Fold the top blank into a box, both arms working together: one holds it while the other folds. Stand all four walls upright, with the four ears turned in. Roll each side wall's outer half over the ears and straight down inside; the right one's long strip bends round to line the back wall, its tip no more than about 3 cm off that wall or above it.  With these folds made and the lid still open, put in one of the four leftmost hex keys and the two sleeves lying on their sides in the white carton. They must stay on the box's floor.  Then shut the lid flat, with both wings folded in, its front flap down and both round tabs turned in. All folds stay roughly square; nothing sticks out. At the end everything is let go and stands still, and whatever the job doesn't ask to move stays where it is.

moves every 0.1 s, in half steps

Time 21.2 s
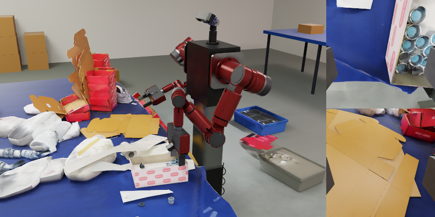C520 R462685797414539468457475587078e587650842 L517683590500600503464497593078e560661604

R510512511494506501490
R519526519488514502490
R529544532482522499481
R534550537478524500483e538480368
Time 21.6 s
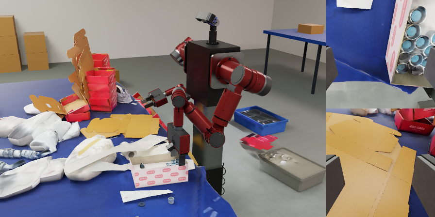C520 R466691802410533473466483593057e594647826 L517683590500600503464497593078e560661604

R537554541478526501479
R537556541478526501483
R532554533480524499482
R527556528484520501486
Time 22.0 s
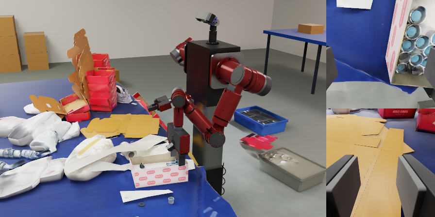C520 R473702810406529484483498598029e596646806 L517683590500600503464497593078e560661604

R514550514492510501495
R503546504
R498530500
R498516500e489510482
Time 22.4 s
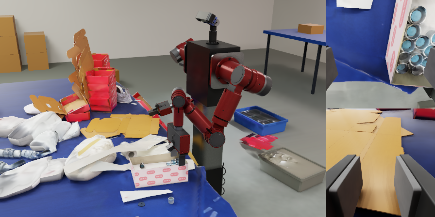C520 R474710811405528486485500599027e593649803 L517683590500600503464497593078e560661604

R500510500e491506481
R500508500
R500506500
R500506500
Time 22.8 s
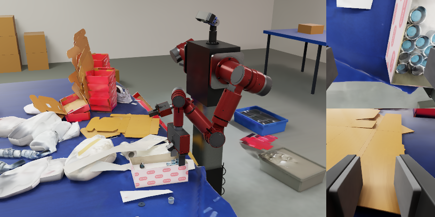C520 R474711811405528486486500599027e591650801 L517683590500600503464497593078e560661604

R500504500
hold
R497502509
R492502515e492510501
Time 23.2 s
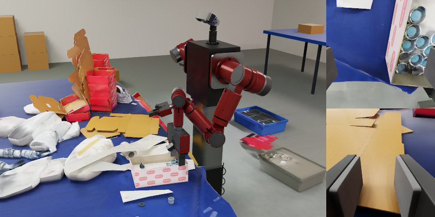C520 R473711812405528486485500599027e591651801 L517683590500600503464497593078e560661604

R489502518e492512501
R489502518
R494502511
R499502504
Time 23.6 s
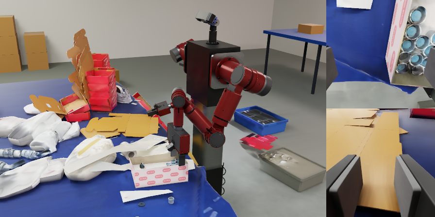C520 R471711814405528486485500599027e590653802 L517683590500600503464497593078e560661604

hold
hold
R500502510500496498500
R499502518500488498500
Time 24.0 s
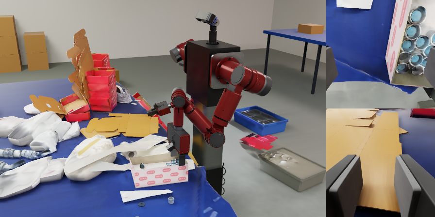C520 R471711815406528483483501599027e590653806 L517683590500600503464497593078e560661604

R497502529502482500500
R496502537502478500500
R496502539502478500500
R494502539502478500500
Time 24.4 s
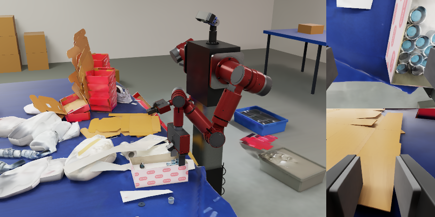C520 R470711822409528469468501595027e589656824 L517683590500600503464497593078e560661604

R495502533502480500500
R496502527502484500500
R498502514502492500500
R499502506
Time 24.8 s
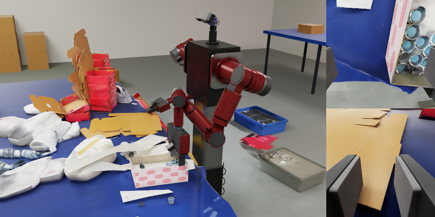C520 R470711826413529461459501591027e586656834 L517683590500600503464497593078e560661604

hold
hold
R498484488
R496464472
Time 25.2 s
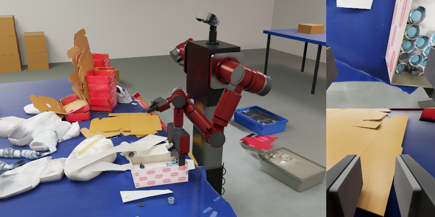C520 R469709824413529461459500591027e587656833 L517683590500600503464497593078e560661604

R491470433498500500504
R486484397
R482488385498500500506
R481488383498500500505
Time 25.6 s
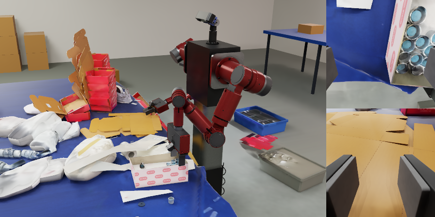C520 R466706804413529461459500591034e588656824 L517683590500600503464497593078e560661604

R482490385498500500506
R482492389498500502505
R489510431
R493528469e486512476
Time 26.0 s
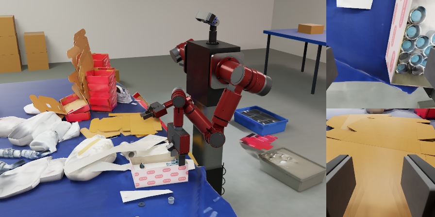C520 R463707786413528461459500591039e587657812 L517683590500600503464497593078e560661604

R496524488e489510494
R499514496
R500510500
R500506500
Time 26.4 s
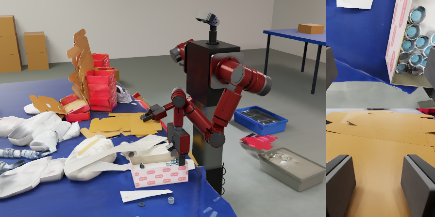C520 R463710785413528461459500591039e585658811 L517683590500600503464497593078e560661604

R498506500
R498506500
hold
hold
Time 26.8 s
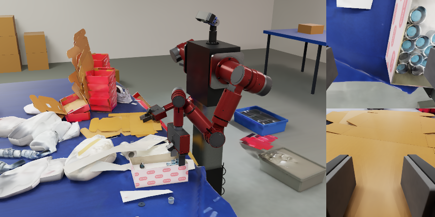C520 R463711785412528461459500591039e585658811 L517683590500600503464497593078e560661604

R509502503
R517502505
R519502507
R518502509
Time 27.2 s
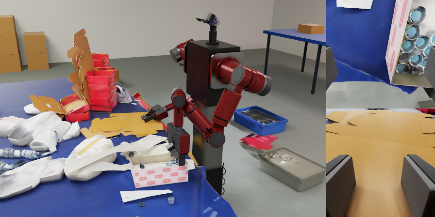C520 R466711786412528460459500591039e586657810 L517683590500600503464497593078e560661604

R511502504
R504502501
hold
hold
R507502503500492498500
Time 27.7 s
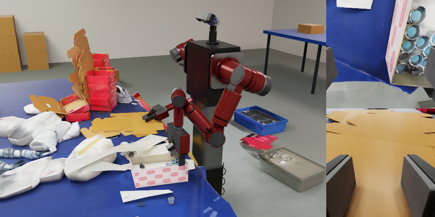C520 R467711786413528460458500591040e587657811 L517683590500600503464497593078e560661604

R513502504500486498500
R515502508502484500500
R513502508500484500500
R507502505500492500500
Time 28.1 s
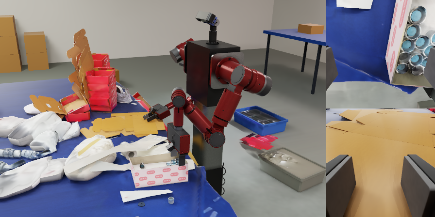C520 R470711787418528450448500586040e587657821 L517683590500600503464497593078e560661604

R502502502
hold
hold
hold
R507502503
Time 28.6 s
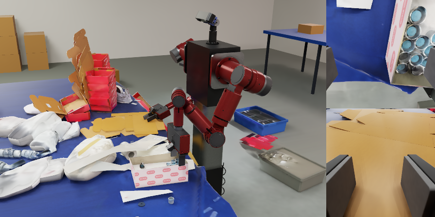C520 R470711787418528450448500586040e587657821 L517683590500600503464497593078e560661604

R511502504
R511502504
R513502504
R509504503
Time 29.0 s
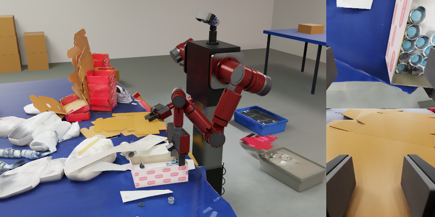C520 R472711788418528450448500586040e588656821 L517683590500600503464497593078e560661604

R502502502
hold
hold
R517484503485508492500
R533466505467516485500
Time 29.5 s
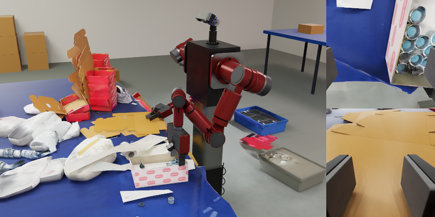C520 R474708789417527452452510587040e591653819 L517683590500600503464497593078e560661604

R572472507453524485489
R605482512443532485489
R590492508427534477494
R565498504413530473500
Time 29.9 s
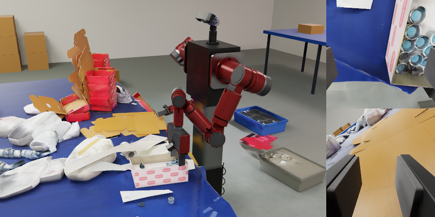C520 R492704791410517460477559577029e599641811 L517683590500600503464497593078e560661604

R549500502407524474500e510486523
R541502502403522475500e505494532
R534504495403516475500
R526506498401514475500
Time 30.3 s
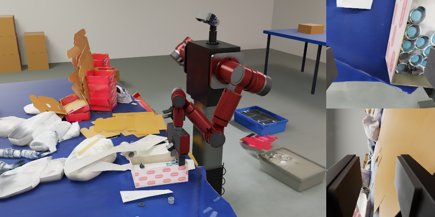C520 R500704792406507467502599515028e600641815 L517683590500600503464497593078e560661604

R522508497401512477500
R522510497399512476500
R520510497401512475500
R516512497401512477500e485518521
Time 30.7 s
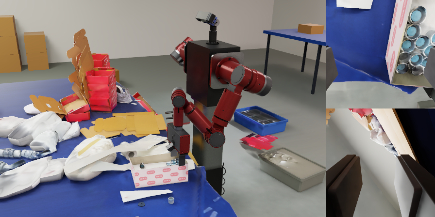C520 R504706792403501474517578439028e597644818 L517683590500600503464497593078e560661604

R510514496398508480500e479526524
R503516493400504482500
R499518494400506480500
R501518496400508480500
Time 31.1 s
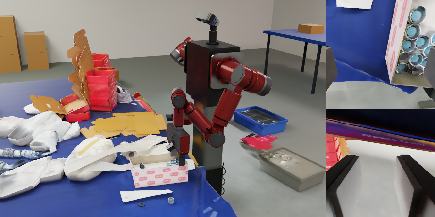C520 R506710791402498481519506402028e593649821 L517683590500600503464497593078e560661604

R501516496398508482500
R501516494398506482500
R497514494400504482500
R495510495400502484500
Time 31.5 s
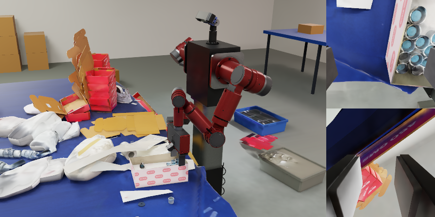C520 R506714790401500487509431428028e590652822 L517683590500600503464497593078e560661604

R493508495397502486500
R489506496397500488500
R489502496416498491500
R491502497434500492500
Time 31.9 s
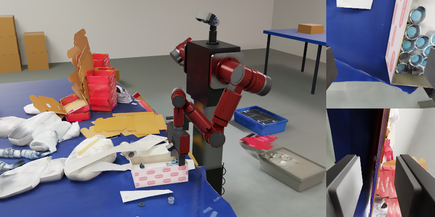C520 R504715789401500487501400492028e588654825 L517683590500600503464497593078e560661604

R496502499467500495500
hold
hold
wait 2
R488498498500500500494
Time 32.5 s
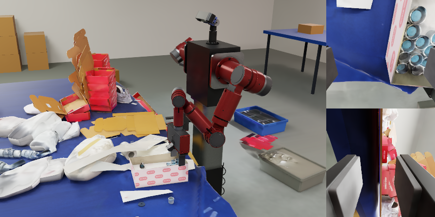C520 R503715788401500487500400500026e587655826 L517683590500600503464497593078e560661604

R477500498500500500494
R465500497500500500493
R459498494500500502494
R463498496498500502494
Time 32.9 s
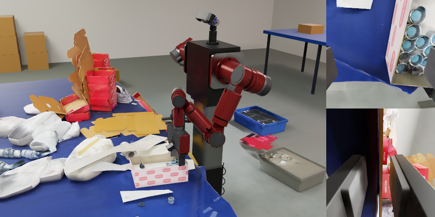C520 R496716787401500487500400500018e585656826 L517683590500600503464497593078e560661604

R469498497
R484498501500500500484
R496500501500500500485
hold
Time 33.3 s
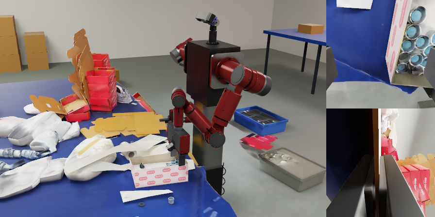C520 R493715787401500487500400501002e584657826 L517683590500600503464497593078e560661604

hold
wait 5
R500478500499500508499
R500456500499500518499
R497452505484492527499
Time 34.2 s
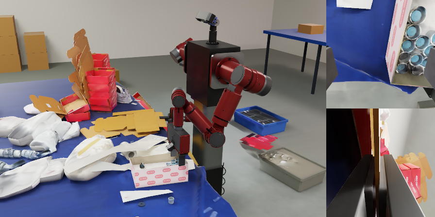C520 R493709788402489486510401504002e582659826 L517683590500600503464497593078e560661604

R491454509473482535499
R488460512469478537499
R485466510464474538499
R483472509463470532499
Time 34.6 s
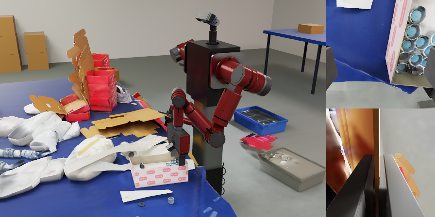C520 R491700790412458477533412534002e569667830 L517683590500600503464497593078e560661604

R479472509463466524499
R477476510463460508499
R475482508463454498499
R482484511471462497499
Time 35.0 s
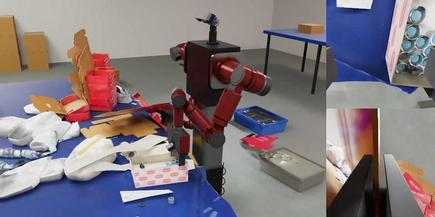C520 R487695792423445466522429567002e559671834 L517683590500600503464497593078e560661604

R483486509477470498499
R493492505488484498499
hold
hold
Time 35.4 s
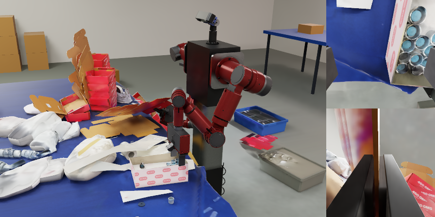C520 R486693793426443463513434574002e556671836 L517683590500600503464497593078e560661604

hold
hold
R503520493
R504538487500502498499
R500526490485498484499
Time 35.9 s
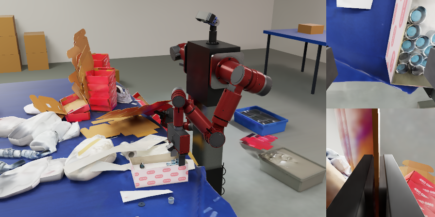C520 R486698792425445464511435575002e555672832 L517683590500600503464497593078e560661604

R498512498469494472499
R500496512462492466499
R496484515459492460499
R494486523459492458499
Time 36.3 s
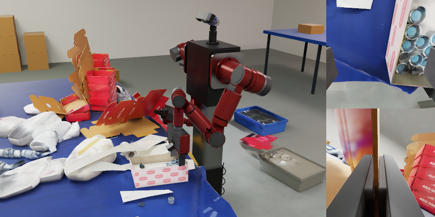C520 R484697794413459473491460591002e565667839 L517683590500600503464497593078e560661604

R490488528457490458499
R486488529457492458499
R485492531457492458499
R486496527464492467499
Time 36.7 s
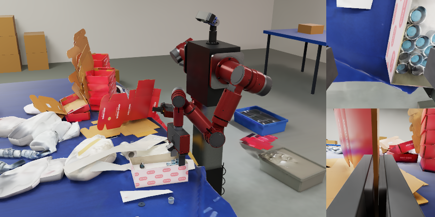C520 R481695799405480477477497597002e573657850 L517683590500600503464497593078e560661604

R487498522472494474499
R492498511486498486499
R499498504
R507492491516506514499
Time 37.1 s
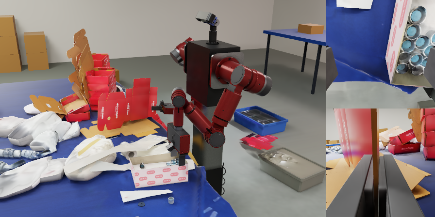C520 R480695801404485477476505597002e574655852 L517683590500600503464497593078e560661604

R511486480531512529499
R512486474544520537499
R514484473558526543499
R515488481561528541499
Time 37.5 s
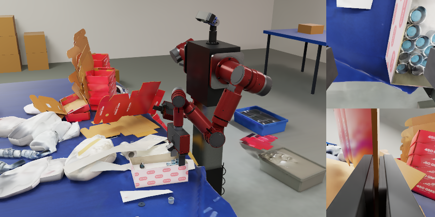C520 R483691797408464483497462593002e572662841 L517683590500600503464497593078e560661604

R514490488561530539499
R515492490561530537499
R513492490563530537499
R513492490563530539499
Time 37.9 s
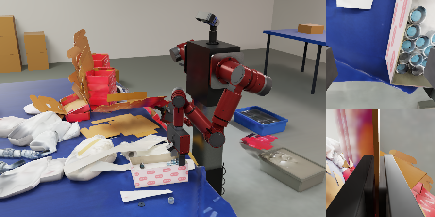C520 R487689795418446481533428561002e567668832 L517683590500600503464497593078e560661604

R514492488563530539499
R513496490564532532499
R509498493563534528499
R506502497562540522499
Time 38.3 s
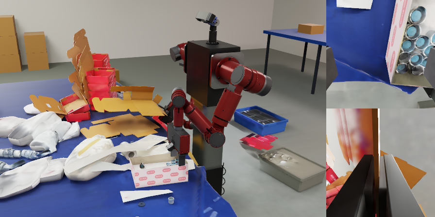C520 R489689793426439472562422508002e563670830 L517683590500600503464497593078e560661604

R502508502563546516499
R503520506554542512499
R504530510546536509499
R502530502539522506499
